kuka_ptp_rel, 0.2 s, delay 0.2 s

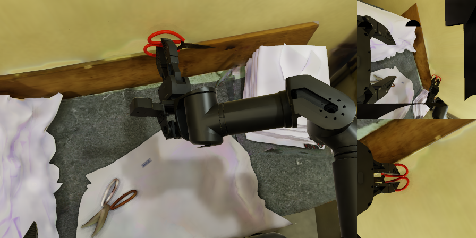R joints -93 -16 108 -96 -77 44 -73, 639 14 255, 100 1 -9, 8 -46 88, 27. L joints 37 25 81 -147 27 64 -74, 268 436 251, 75 -34 -57, -42 -91 0, 108. Camera 173 67 1015, 31 -6 -95, -20 -98 0

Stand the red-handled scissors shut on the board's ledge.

R: PTP_REL {A1 0.24, A2 1.16, A3 0.30, A4 2.22, A5 0.74, A6 0.35, A7 0.54}
R: GRIP(0.0)
